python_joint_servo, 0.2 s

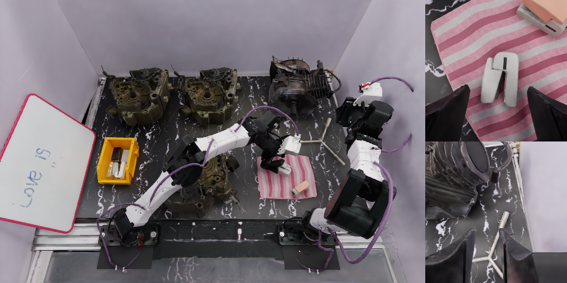R joints -29 77 49 8 -23 -5, 392 -453 202, 94 -9 -32, -10 -100 -1, 29. L joints -55 148 130 -38 43 46, 259 -239 46, -33 -73 -60, -91 41 0, 68. Camera -183 18 949, 51 0 -86, 0 -100 0
right.servo_j([-0.501, 1.350, 0.850, 0.142, -0.398, -0.096])
right.gripper.move(0.029)
left.servo_j([-0.968, 2.591, 2.273, -0.671, 0.757, 0.800])
left.gripper.move(0.068)

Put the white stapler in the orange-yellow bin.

right.gripper.move(0.028)
left.servo_j([-0.991, 2.642, 2.345, -0.675, 0.741, 0.777])
